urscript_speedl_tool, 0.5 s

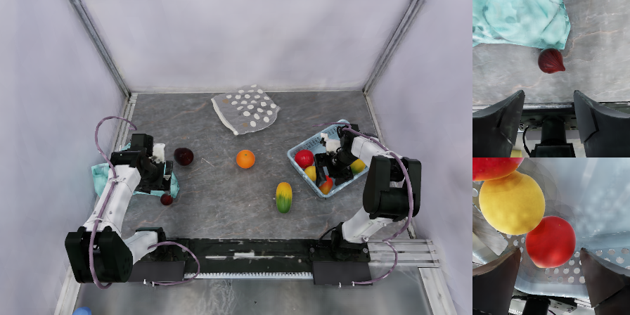R 320 900 407, -23 97 6, 96 22 15, 75. L -291 826 353, 1 97 25, 100 0 -4, 66. Camera 950, -2 87 50, 100 3 0

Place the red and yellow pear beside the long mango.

speedl(in_tool([-0.007, 0.001, 0.025, 0.00, 0.00, -0.01]), a=5) # right
rq_move(39) # right
speedl(in_tool([0.006, 0.001, -0.028, 0.00, -0.01, -0.01]), a=5) # left
rq_move(64) # left
